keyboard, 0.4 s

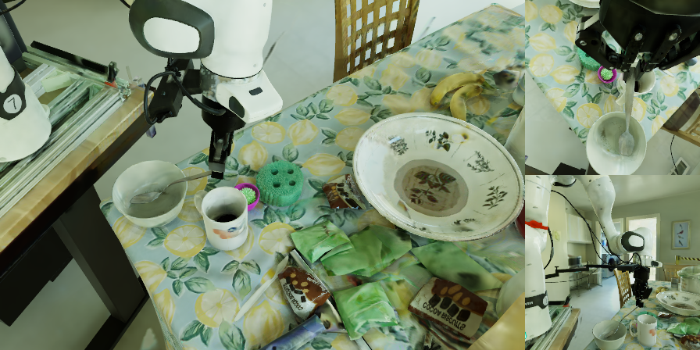R -78 596 501, -15 98 -10, -7 -11 -99, 15. Camera 749, 0 77 63, 100 0 0

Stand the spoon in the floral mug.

> x14
